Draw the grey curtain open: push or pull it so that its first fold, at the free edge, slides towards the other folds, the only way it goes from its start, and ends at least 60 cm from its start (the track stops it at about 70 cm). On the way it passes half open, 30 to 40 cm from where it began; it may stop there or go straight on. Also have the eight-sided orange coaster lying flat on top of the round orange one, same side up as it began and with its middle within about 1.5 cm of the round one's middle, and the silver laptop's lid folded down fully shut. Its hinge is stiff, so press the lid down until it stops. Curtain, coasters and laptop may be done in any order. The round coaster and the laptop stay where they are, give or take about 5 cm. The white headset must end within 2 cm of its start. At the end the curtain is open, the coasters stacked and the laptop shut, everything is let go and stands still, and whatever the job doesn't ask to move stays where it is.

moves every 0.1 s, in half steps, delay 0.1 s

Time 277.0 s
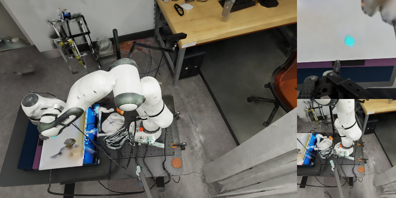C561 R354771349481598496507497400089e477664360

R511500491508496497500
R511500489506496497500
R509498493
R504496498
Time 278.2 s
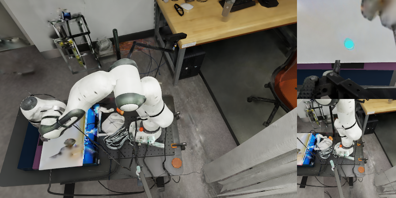C561 R355771348483599499509500400089e477663360

hold
hold
hold
hold
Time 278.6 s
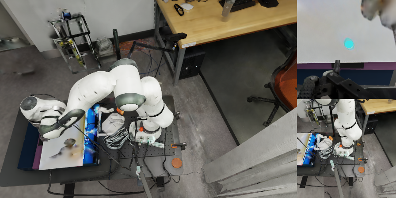C561 R355771348483599499509500400089e477663360

hold
hold
hold
hold
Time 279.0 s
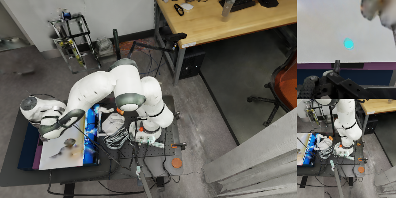C561 R355771348483599499509500400089e477663360

hold
hold
hold
hold
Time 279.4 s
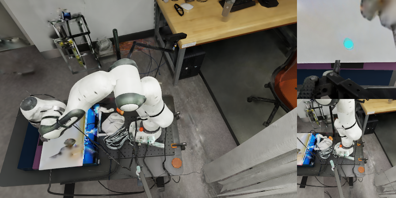C561 R355771348483599499509500400089e477663360

done
